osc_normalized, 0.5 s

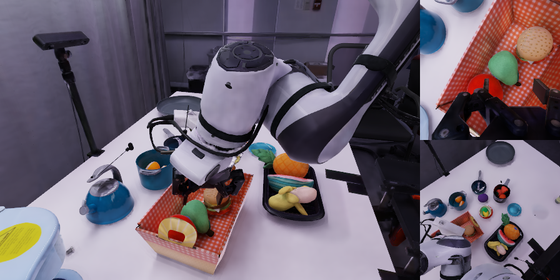R 646 129 110, 26 -19 -95, -89 -44 -16, 72. Camera 505 507 494, 26 -83 -50, -95 -30 -1

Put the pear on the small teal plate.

[0.072, -0.059, -0.287, 0.005, -0.008, 0.001, -0.62]
